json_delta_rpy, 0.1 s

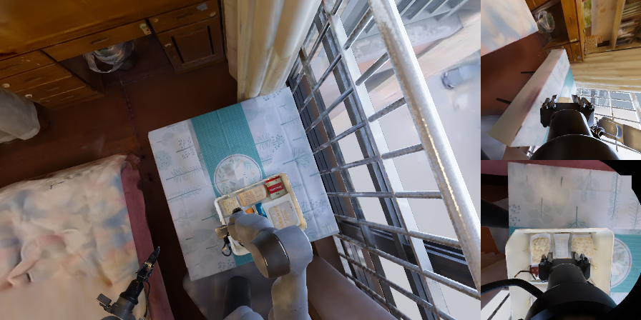R 307 -266 23, 0 0 -100, 96 -27 0, 56. L 416 48 156, 38 -82 -43, 18 -39 90, 46. Camera 413 -333 1361, 7 -6 -100, -62 -79 1

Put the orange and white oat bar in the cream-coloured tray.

{"right": {"position": {"x": 0.6, "y": -0.1, "z": 12.4}}}
